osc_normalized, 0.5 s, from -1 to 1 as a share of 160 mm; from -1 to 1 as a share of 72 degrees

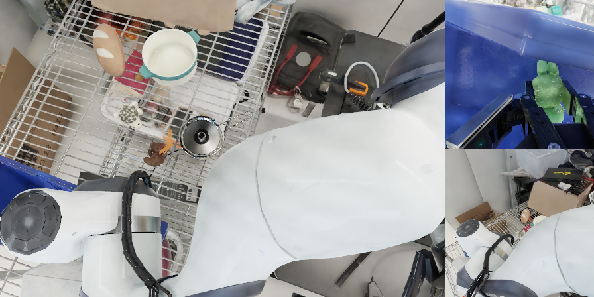R 676 384 30, 10 4 -99, 96 27 11, 35. Camera 433 325 758, 11 -27 -96, -93 -38 0

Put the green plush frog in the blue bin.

[0.003, -0.003, 0.005, -0.003, -0.001, -0.004, -0.11]
